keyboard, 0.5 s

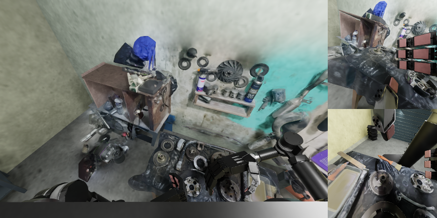R 363 748 180, -43 -5 -90, -54 82 21, 114, tips -36 85 167, 55 207 224, 54 235 200, 52 252 167. L 41 872 216, 55 82 16, -38 42 -82, 49, tips -23 -98 157, -27 -147 162, -34 -170 139, -33 -186 110. Base. Camera 927, 0 71 71, 100 0 0

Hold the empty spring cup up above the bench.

R> x1 L> d2 f8 s1 x1
